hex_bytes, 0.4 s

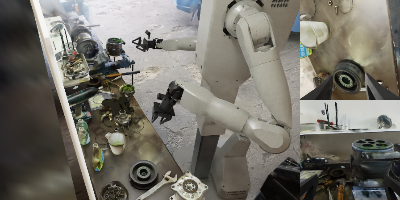R -109 847 1650, -91 -19 -37, -39 4 92, 89. L 33 855 853, -40 92 -4, 91 40 12, 44. Camera 1059, 0 64 77, 100 0 0

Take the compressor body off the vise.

7E9A4585A8958E77F1021D0E60D86F9DA85A9147FE
